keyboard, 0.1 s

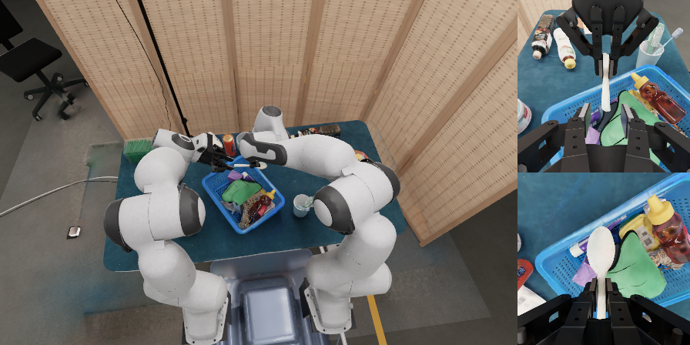R -48 1024 679, -24 97 -3, 12 0 -99, 9. L -145 1002 667, 76 65 8, 11 -1 -99, 35. Camera 1248, -2 85 53, 100 2 0

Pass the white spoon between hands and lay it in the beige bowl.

R> x9 L> d3 f3
